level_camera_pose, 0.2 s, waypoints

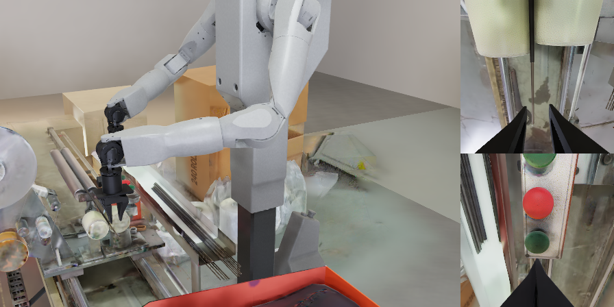R -440 708 1815, 1 100 1, -87 1 -50, 0. L -339 677 1297, 1 100 -1, 87 0 49, 26. Base. Camera 965, 0 34 94, 100 0 0
R390677704501600501413501450000 L415669574501600499587500549026 B500500500

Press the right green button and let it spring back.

R392679703502600501413502450000 L416669571500600499587500550028 B500500501
